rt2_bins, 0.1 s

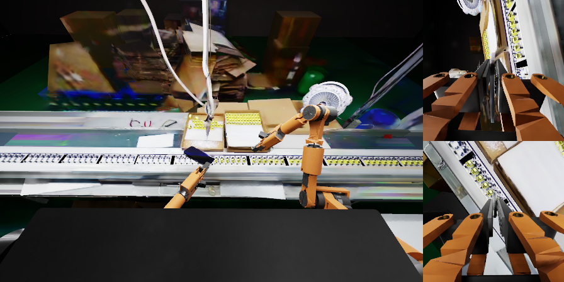R 485 -234 304, 21 29 -94, 83 -56 1, 7. L 391 18 289, 82 -45 -35, -31 16 -94, 7. Base. Camera 55 -2 921, 61 0 -79, 0 -100 1

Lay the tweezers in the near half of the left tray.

0 130 129 128 129 127 128 243 128 128 128 128 128 128 255 128 128 128
